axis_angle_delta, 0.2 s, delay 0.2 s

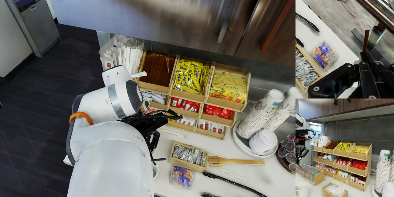R 390 102 283, -31 -48 -82, -76 65 -9, 5. Camera 128 22 947, 60 22 -77, 35 -94 1

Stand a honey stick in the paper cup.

position: -1.5 -1.4 -2.4; rotation: -0.65 0.68 0.33 14.6; gripper: 0.0
